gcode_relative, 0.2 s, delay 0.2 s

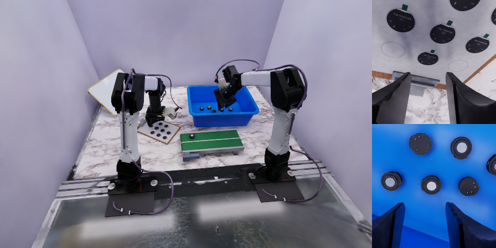R 412 -169 90, 49 20 -85, 39 -92 1, 46. L 364 243 41, -2 1 -100, -99 16 2, 40. Camera -386 112 710, 73 -6 -68, -8 -100 0

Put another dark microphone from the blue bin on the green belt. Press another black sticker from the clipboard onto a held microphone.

T1 G91 G1 X-0.3 Y-0.5 Z-8.7 A-0.1 B0.1 C-0.3 S46.3
T2 G91 G1 X0.0 Y0.0 Z0.0 A0.0 B0.0 C0.0 S40.0
